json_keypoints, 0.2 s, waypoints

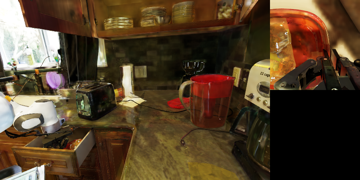R 162 399 43, 3 -2 -100, -98 -17 -2, 10. Camera 214 -393 606, 51 81 -29, 83 -55 -6
{"arm": {"points": [158.9, 401.4, 163.2, 176.9, 401.6, 43.7, 147.7, 396.5, 42.9]}}

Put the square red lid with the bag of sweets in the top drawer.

{"arm": {"points": [150.0, 426.8, 163.8, 162.7, 431.2, 44.2, 143.1, 427.3, 43.6]}}
